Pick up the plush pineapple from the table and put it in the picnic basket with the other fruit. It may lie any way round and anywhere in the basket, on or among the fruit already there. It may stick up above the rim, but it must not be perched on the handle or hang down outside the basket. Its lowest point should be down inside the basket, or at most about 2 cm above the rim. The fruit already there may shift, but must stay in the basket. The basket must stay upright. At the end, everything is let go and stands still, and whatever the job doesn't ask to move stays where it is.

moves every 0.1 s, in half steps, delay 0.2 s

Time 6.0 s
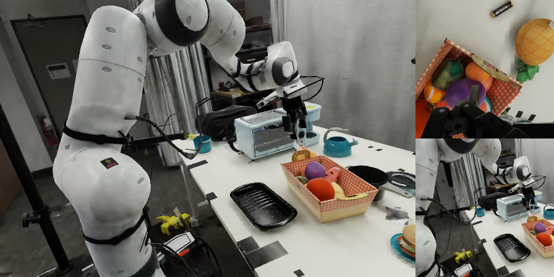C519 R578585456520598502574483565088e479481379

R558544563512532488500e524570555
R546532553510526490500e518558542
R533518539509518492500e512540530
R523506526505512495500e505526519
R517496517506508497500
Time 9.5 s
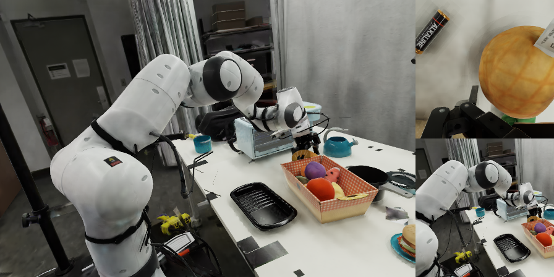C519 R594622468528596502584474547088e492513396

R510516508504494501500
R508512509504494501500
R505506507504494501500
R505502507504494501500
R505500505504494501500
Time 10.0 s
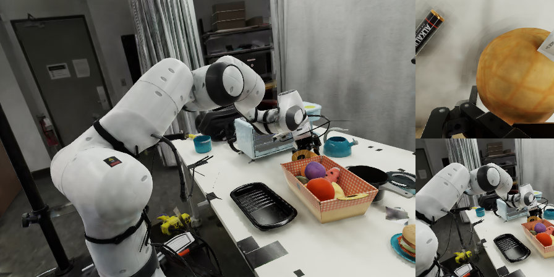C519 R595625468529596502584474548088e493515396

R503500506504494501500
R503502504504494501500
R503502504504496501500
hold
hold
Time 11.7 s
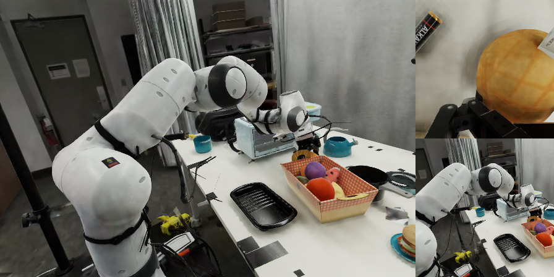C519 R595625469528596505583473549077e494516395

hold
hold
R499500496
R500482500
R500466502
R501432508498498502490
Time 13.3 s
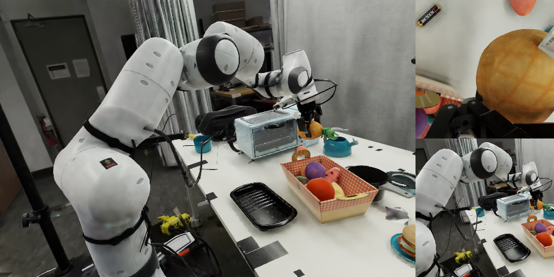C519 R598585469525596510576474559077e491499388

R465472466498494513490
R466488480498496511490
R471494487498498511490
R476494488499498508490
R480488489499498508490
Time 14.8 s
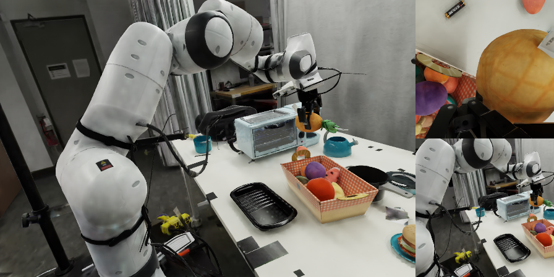C519 R593578462518598511575479562077e489490381

R505502503
R505502503
R505502503
R501500482500500502490
R495500460
R486500433504494509490
R476496413507488515490
R470490402507486517490
R463486397507484519490
R457488398506482521490
R450492399506480523490
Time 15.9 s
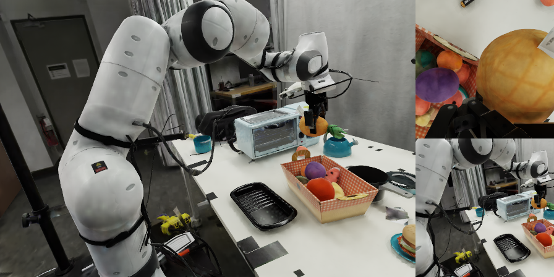C519 R593579449510598514573483566077e489486375

R455492421504484520490
R455498421504484520490
R455502421504482522490
R454508413504480524490
R464504425502484520490
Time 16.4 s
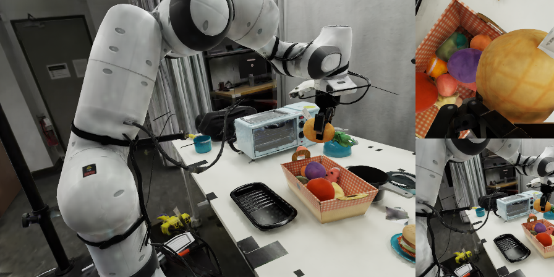C519 R588579433496598517568490573077e489481367

R466514425501484518490
R465524427502482520490
R462536423502480522490
R471530438501484518490
R480544457502490514490
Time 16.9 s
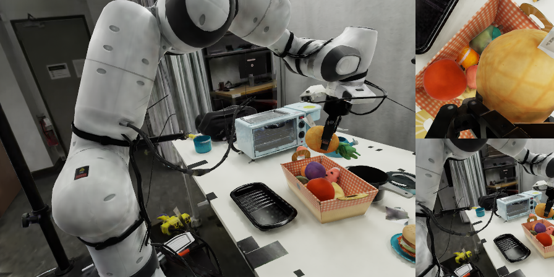C519 R583583420483597517560496580077e490480363

R488554476502494510490
R489562486501496508490
R492560491499496506490
R499550492
R503540495
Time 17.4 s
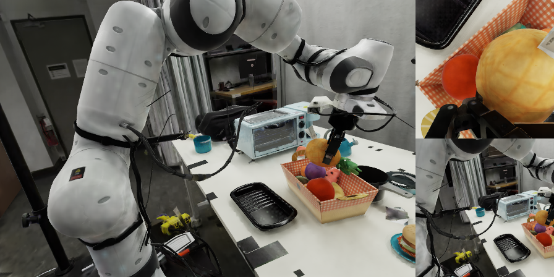C519 R579592412473595517555501584077e493482361

R508532497
R508528499
R508526499
R508526499
R508526499
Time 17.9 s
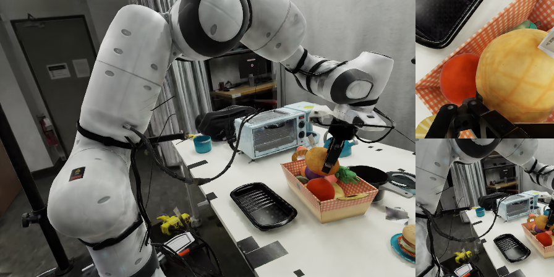C519 R579598412472595516554502584077e495484362

R508524499
R506518499
R506512499
R506508499
R506506499
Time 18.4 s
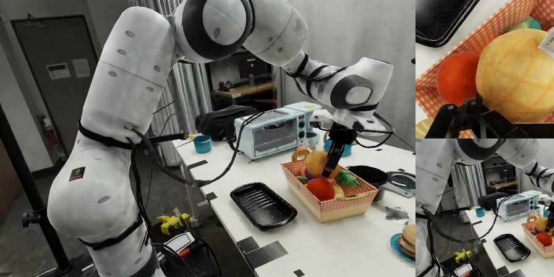C519 R579601412472595516554502584077e496486362

R506506499
R504506499
R504506499
R502504500
hold
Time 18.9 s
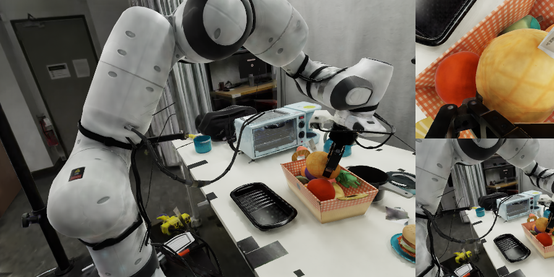C519 R580601412473595516555501584077e496486362

hold
hold
hold
R500500500500500500514
R500500500500500500511
R500500500500500500511
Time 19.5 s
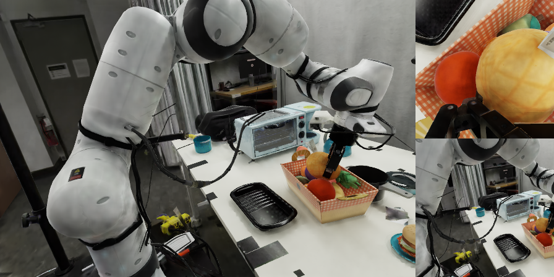C519 R580602412473595516555501584077e497486362

R500500500500500500505
hold
hold
hold
hold
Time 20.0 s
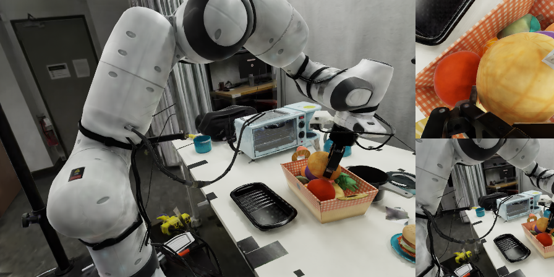C519 R580602412473595517555501584088e496486361

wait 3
R511486492
R520476486
R531446480497500494500
R537418477492500489500
R528390477487498484500
R516372477482498481500
R500376480481500485500
R489390484482502489500
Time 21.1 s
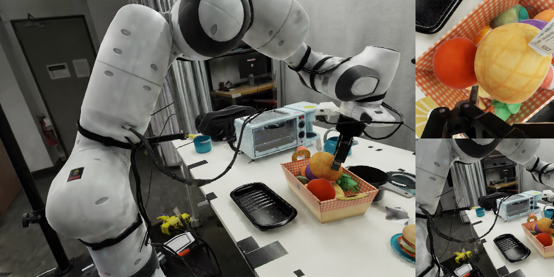C519 R587591410481597516554496584088e494483360

R483428483483502495500
R482464481486504499500
R484488478486504500500
R486498476488504502500
R488498478488504502500
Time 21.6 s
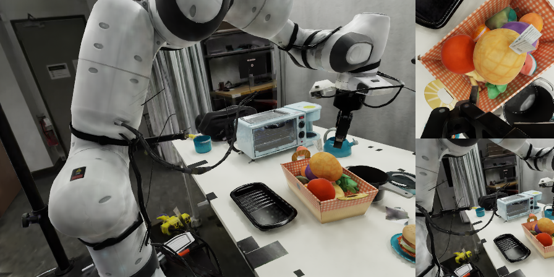C519 R587577411487598513554496584088e488477360

R490494479488504502500
R489492486490502502500
R492490491494502501500
R495492497
R497496496
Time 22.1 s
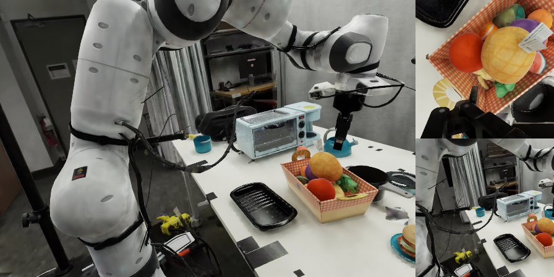C519 R586577408486599509555500584088e488477360

hold
hold
hold
hold
hold
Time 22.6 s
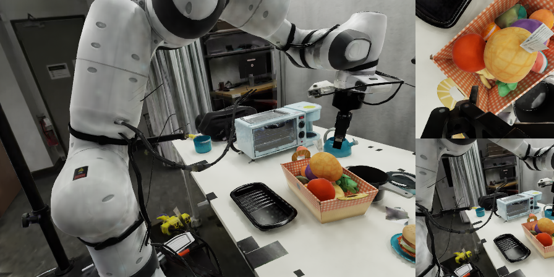C519 R585577408486599508555501583088e487477360

hold
hold
hold
hold
hold
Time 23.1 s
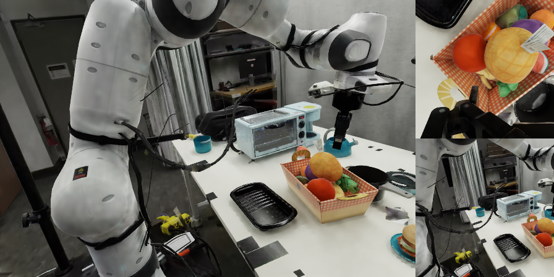C519 R585577408486599508555501583088e487477360

hold
hold
hold
hold
hold
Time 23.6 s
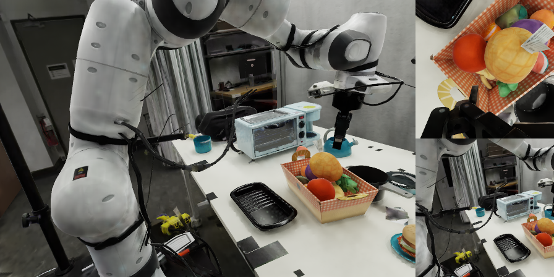C519 R585577408486599508555501583088e487477360

hold
hold
hold
hold
hold
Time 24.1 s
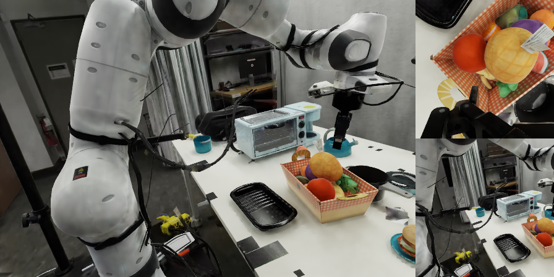C519 R585577408486599508555501583088e487477360

done
